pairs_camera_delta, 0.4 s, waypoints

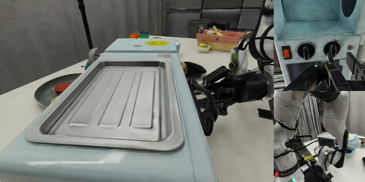R 141 19 413, -98 20 4, 20 85 48, 30. Camera 315, -4 -87 -49

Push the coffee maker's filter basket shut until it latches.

position x=+36 y=-67 z=+38 rotation rx=+31.9 ry=-19.2 rz=-9.0 grip=-1
